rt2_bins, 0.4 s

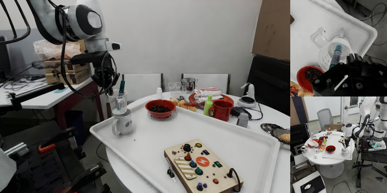R 397 168 196, 3 -8 -100, -51 86 -9, 4. Camera 136 -378 417, 59 71 -39, 75 -66 -6

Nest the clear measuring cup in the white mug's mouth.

0 128 128 128 128 128 128 255
